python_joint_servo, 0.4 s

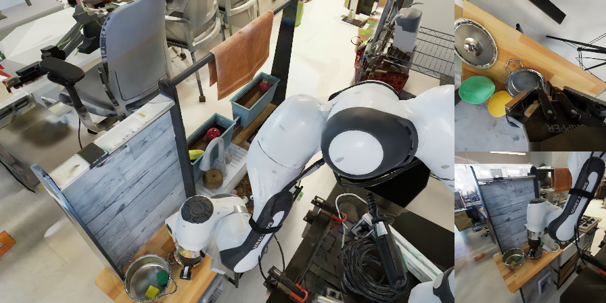R joints 1 60 16 -102 -49 166 25, 580 238 28, 13 9 -99, -51 86 0, 15. Camera 272 441 933, 41 -53 -74, -79 -61 0
arm.servo_j([0.021, 1.049, 0.277, -1.786, -0.858, 2.894, 0.431])
arm.gripper.move(0.015)

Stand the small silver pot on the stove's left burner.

arm.servo_j([0.025, 1.051, 0.280, -1.780, -0.856, 2.882, 0.431])
arm.gripper.move(0.000)
